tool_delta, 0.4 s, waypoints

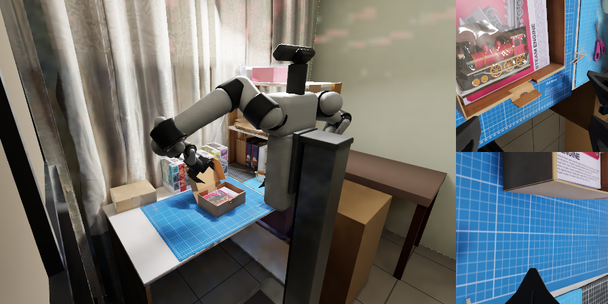R 178 591 1067, -75 63 18, -46 -71 53, 0. L -95 470 959, 49 75 45, 60 -66 44, 73. Camera 679, 0 34 94, 100 0 0

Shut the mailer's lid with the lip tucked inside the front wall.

R500500500 L553534486507500537486
